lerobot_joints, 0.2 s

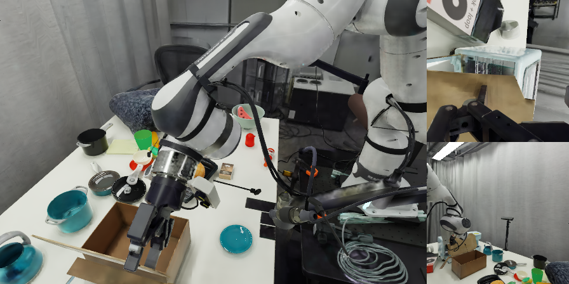R joints 25 25 10 -109 89 137 -37, 531 508 252, 3 88 -47, -2 47 88, 87. Camera 352 686 686, 20 -79 -58, -97 -25 0
{"j1.pos": 24.8, "j2.pos": 24.8, "j3.pos": 9.8, "j4.pos": -109.2, "j5.pos": 88.9, "j6.pos": 137.1, "j7.pos": -37.3, "grip.pos": 100}

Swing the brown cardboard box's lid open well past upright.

{"j1.pos": 24.6, "j2.pos": 26.2, "j3.pos": 9.8, "j4.pos": -107.3, "j5.pos": 86.5, "j6.pos": 134.3, "j7.pos": -34.3, "grip.pos": 100}
